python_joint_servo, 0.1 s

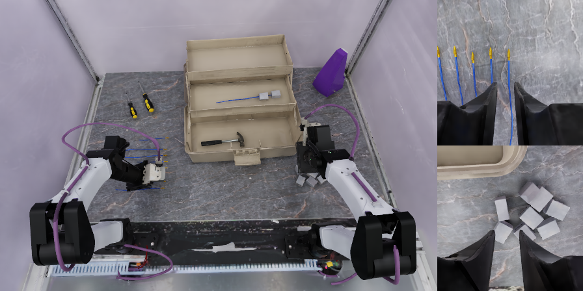R joints 7 67 39 -31 5 1, 257 -286 81, 52 -2 -85, 6 -100 7, 30. L joints 3 69 36 -51 35 91, 193 245 59, 12 -58 -81, -99 -4 -11, 18. Camera -166 -18 943, 50 3 -86, 2 -100 -2
right.servo_j([0.118, 1.171, 0.687, -0.542, 0.096, 0.020])
right.gripper.move(0.030)
left.servo_j([0.058, 1.200, 0.630, -0.896, 0.613, 1.589])
left.gripper.move(0.018)

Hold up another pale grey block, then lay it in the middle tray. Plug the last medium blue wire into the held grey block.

right.servo_j([0.063, 1.142, 0.615, -0.421, -0.044, -0.134])
left.gripper.move(0.017)
